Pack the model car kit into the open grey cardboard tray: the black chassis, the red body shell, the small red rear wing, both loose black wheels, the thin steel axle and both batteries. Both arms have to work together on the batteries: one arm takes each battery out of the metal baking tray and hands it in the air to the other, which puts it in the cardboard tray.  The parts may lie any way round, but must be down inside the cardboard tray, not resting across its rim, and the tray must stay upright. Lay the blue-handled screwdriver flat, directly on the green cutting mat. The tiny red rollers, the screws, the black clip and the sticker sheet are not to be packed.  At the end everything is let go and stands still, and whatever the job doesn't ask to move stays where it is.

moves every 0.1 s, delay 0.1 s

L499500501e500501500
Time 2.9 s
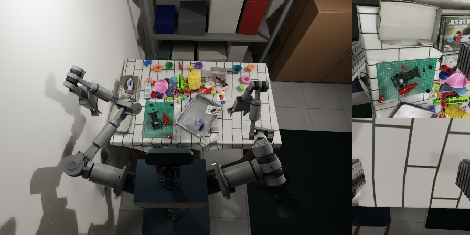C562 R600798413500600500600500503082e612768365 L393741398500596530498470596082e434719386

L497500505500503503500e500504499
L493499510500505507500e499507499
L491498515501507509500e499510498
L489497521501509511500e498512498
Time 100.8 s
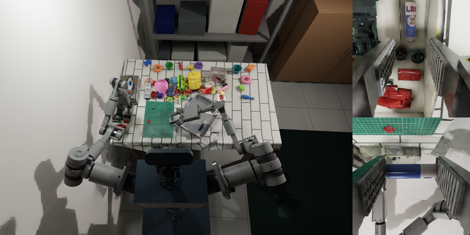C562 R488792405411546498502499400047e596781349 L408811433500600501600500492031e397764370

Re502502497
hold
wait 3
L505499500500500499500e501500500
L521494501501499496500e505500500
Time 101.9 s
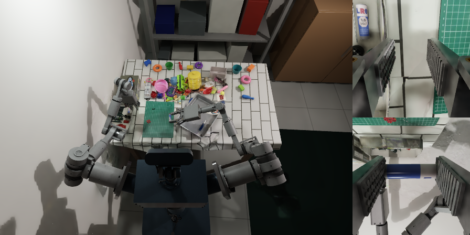C562 R487791405410543499501500400047e597782348 L429805432512599505599488497031e402763370

L581469476501498487500e523498499
L579467469499499487500e524497498
L573468464498501488500e523497498
L562470462498501490500e520497497
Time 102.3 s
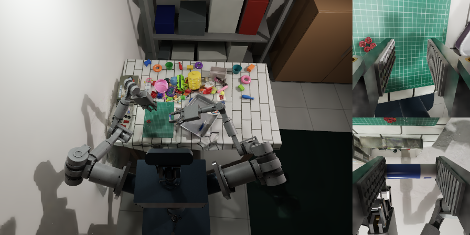C562 R487791405410543499501500400047e597782348 L464792420532595505595468501031e412762369

L549475464497501492500e517498497
L535482471497502494500e513498498
L520489482499501497500e508499498
L507496494e503500499
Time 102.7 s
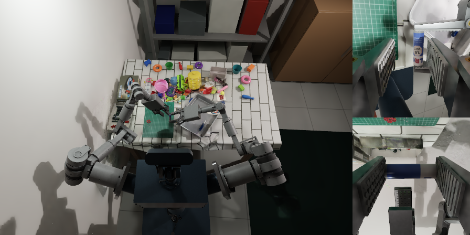C562 R487791405410543499501500400047e597782348 L483782407542591501591458501031e419761368

hold
hold
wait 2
L503505499
L506510499
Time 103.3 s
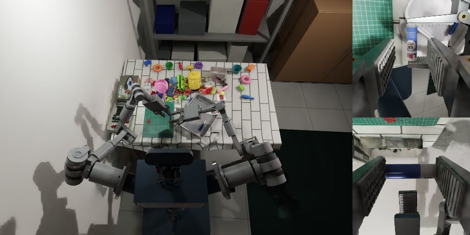C562 R487791405410543499501500400047e597782348 L484781406542591502591458501031e419761368

L506512499e485502502
L505512498e480500505
L501512500
L502510499
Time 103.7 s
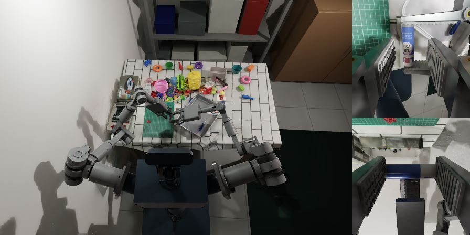C562 R487791405410543499501500400047e597782348 L487786405543590501590457500031e415762369

L503508499e487499504
L503507500e483496507
L499507502
L501505500
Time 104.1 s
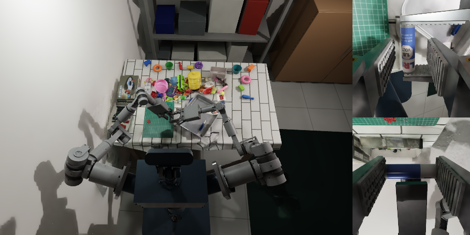C562 R487791405410543499501500400047e597782348 L489789405543590501590457500031e411762369

L501503500500500500495
Re505499501 L500501500500500500495e492497504
Re505499501 L500500500500500500490e492496504
L498500501500500500490
